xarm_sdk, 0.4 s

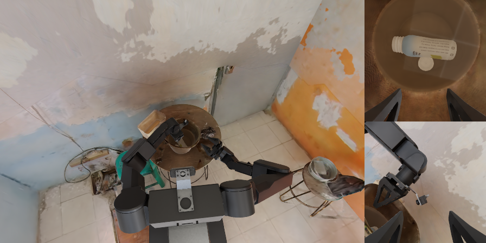R 403 -161 250, 55 76 36, 35 -60 72, 57. L 509 11 153, 4 -7 -100, -86 -51 0, 56. Camera -164 7 1325, 56 -3 -83, -10 -99 -3
right.set_servo_cartesian([403.4, -161.1, 249.8, 63.4, -36.4, 160.7])
right.set_gripper_position(483)
left.set_servo_cartesian([509.3, 11.4, 153.3, 179.8, -4.7, -59.5])
left.set_gripper_position(479)

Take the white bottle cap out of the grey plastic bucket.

right.set_servo_cartesian([403.8, -159.7, 253.5, 65.1, -30.2, 163.6])
right.set_gripper_position(493)
left.set_servo_cartesian([511.2, 2.2, 131.6, 179.2, 3.2, -59.5])
left.set_gripper_position(492)
